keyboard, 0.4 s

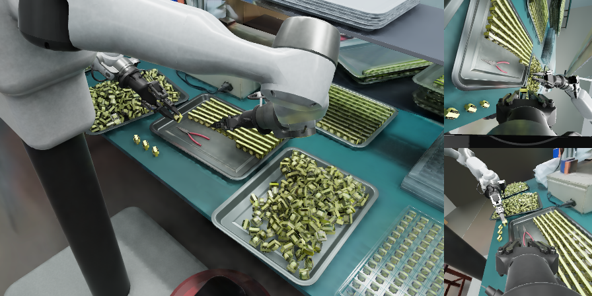R -20 659 866, -67 53 52, 72 29 63, 17. L -139 646 896, 76 43 -49, 45 -89 -9, 24. Camera 764, 0 65 76, 100 0 0

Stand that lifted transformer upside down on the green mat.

R> d54 f44 w5 k18 q10 l33 L> a21 f49 s33 i35 e15 j14 x5
